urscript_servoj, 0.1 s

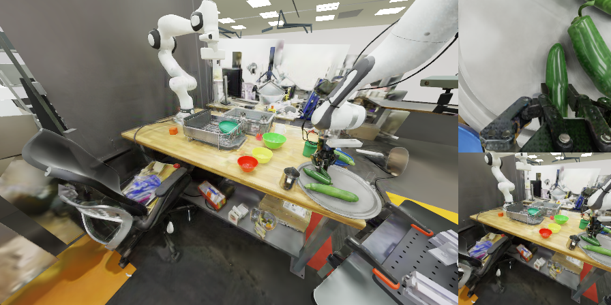R joints -6 40 -12 -119 15 141 -7, 456 -159 21, -29 12 -95, 41 91 -1, 26. Camera 200 522 468, 75 -39 -54, -45 -89 2
servoj([-0.1091, 0.7026, -0.2121, -2.0849, 0.2604, 2.4555, -0.1238])
rq_move(175)

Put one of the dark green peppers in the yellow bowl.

servoj([-0.1068, 0.6959, -0.2138, -2.0901, 0.2584, 2.4536, -0.1213])
rq_move(174)
